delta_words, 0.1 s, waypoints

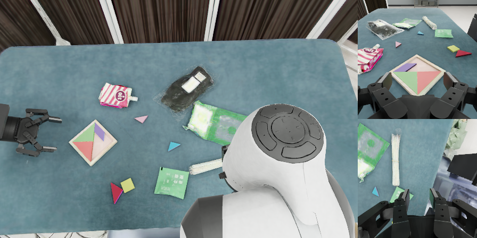R 119 564 76, 4 100 -2, 31 -3 -95, 34. L -387 745 248, 89 45 1, 1 0 -100, 85. Camera 833, 0 93 37, 100 0 0

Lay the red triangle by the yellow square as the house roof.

R left 49 down 22 away 14 ccw 9 tipleft 1 close 1 L left 1 tipaway 0
